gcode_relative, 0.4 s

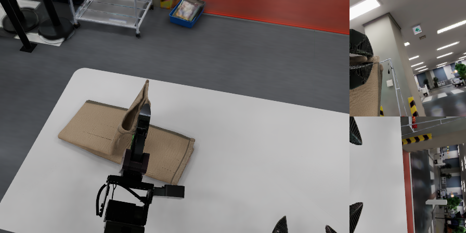R 418 -192 110, 96 8 -28, 6 -100 -7, 93. L 545 235 222, 97 11 22, 17 33 -93, 10. Camera 134 49 831, 55 15 -82, 26 -97 0

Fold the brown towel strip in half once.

T2 G91 G1 X-5.5 Y-33.5 Z-34.2 A-2.7 B1.3 C-1.1 S0.0
